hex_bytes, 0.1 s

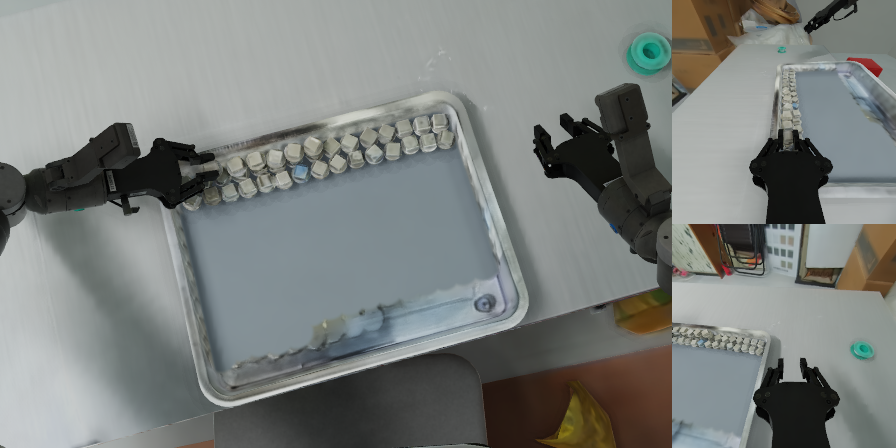R 270 983 345, -33 57 75, 92 1 40, 29. L -168 1059 318, 90 35 25, 27 0 -96, 17. Camera 1134, 0 98 22, 100 0 0

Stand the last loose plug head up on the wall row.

8008008008008008009947E9802816800800800FFF
